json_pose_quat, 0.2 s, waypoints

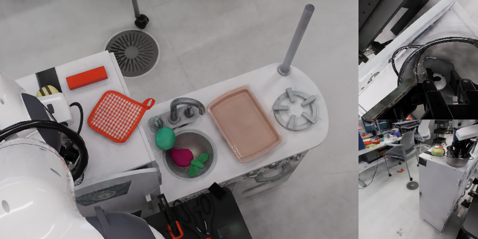R 479 56 23, -14 -16 -98, 66 73 -21, 26. Camera 96 -65 1054, 35 -13 -93, -34 -94 0
{"arm": {"position": [0.479, 0.056, 0.023], "rotation": [0.037, -0.357, -0.928, 0.099], "gripper": 0.026}}

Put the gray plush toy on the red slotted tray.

{"arm": {"position": [0.480, 0.057, 0.034], "rotation": [0.038, -0.357, -0.928, 0.099], "gripper": 0.000}}
